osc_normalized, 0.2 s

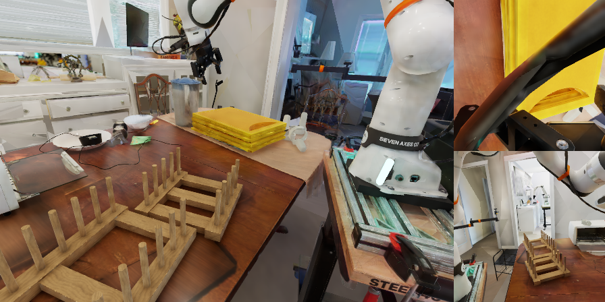R 608 -261 311, -20 -40 -90, -38 -81 45, 88. Camera 258 657 420, 25 -88 -41, -95 -30 7

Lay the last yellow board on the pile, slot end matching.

[-0.002, -0.003, 0.002, 0.000, 0.000, 0.000, -1.00]
